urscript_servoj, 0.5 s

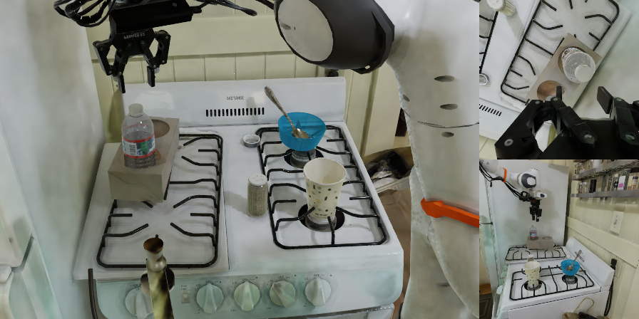R joints 78 19 -50 -95 16 108 8, 524 368 312, 1 3 -100, -27 96 3, 54. Camera -389 393 759, 80 -20 -57, -24 -97 0
servoj([1.3534, 0.3245, -0.8673, -1.6503, 0.2876, 1.8886, 0.1432])
rq_move(96)

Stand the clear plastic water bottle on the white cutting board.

servoj([1.3662, 0.3413, -0.8545, -1.6023, 0.2648, 1.8284, 0.2127])
rq_move(97)
